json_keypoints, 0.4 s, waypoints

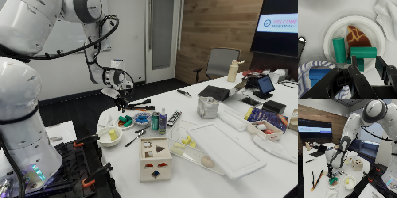R 446 362 111, -2 -1 -100, -34 94 0, 36. Camera 138 -520 655, 46 77 -45, 86 -51 0
{"arm": {"points": [448.5, 363.1, 231.4, 455.5, 336.0, 111.5, 436.8, 388.6, 111.5]}}

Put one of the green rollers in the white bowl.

{"arm": {"points": [452.3, 371.5, 220.2, 460.5, 345.4, 100.1, 441.9, 397.8, 100.3]}}
